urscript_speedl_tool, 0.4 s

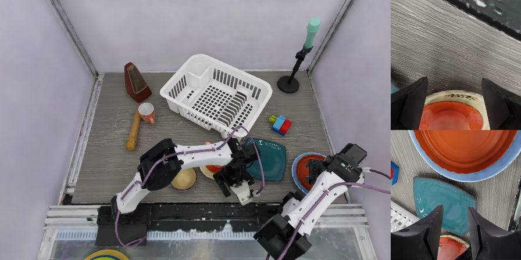R 398 828 295, 25 92 32, -11 35 -93, 33. L 117 924 290, 14 94 -30, -90 -1 -44, 69. Camera 966, -2 87 50, 100 2 0

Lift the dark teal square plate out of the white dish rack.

speedl(in_tool([0.000, 0.000, 0.000, 0.00, 0.00, 0.00]), a=5) # right
rq_move(158) # right
speedl(in_tool([-0.039, 0.016, 0.006, -0.08, 0.01, 0.06]), a=5) # left
rq_move(56) # left
